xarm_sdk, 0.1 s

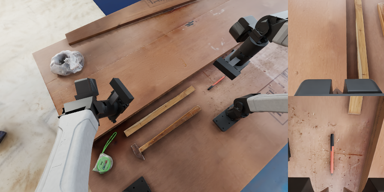R 177 -395 93, 0 -1 -100, 100 6 0, 28. L 292 131 62, 3 -63 -78, -100 -5 1, 0. Camera 120 132 584, 31 -21 -93, -56 -83 0
right.set_servo_cartesian([176.8, -394.7, 92.9, -179.8, 0.3, 93.4])
right.set_gripper_position(327)
left.set_servo_cartesian([292.5, 130.8, 62.3, 179.4, -39.1, -86.5])
left.set_gripper_position(0)

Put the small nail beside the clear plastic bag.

right.set_servo_cartesian([176.8, -394.6, 92.7, -179.8, 0.3, 93.4])
right.set_gripper_position(350)
left.set_servo_cartesian([298.9, 130.5, 86.9, 180.6, -39.6, -87.7])
